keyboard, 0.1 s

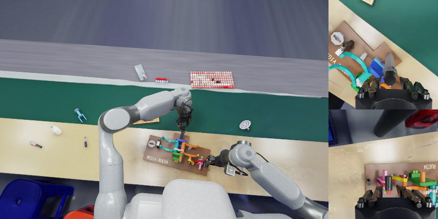R 258 1061 191, -25 97 7, -94 -26 24, 33. L 134 1053 402, 11 98 -17, 83 0 56, 45. Camera 1256, 1 90 45, 100 -1 0

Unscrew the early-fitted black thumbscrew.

L> x44
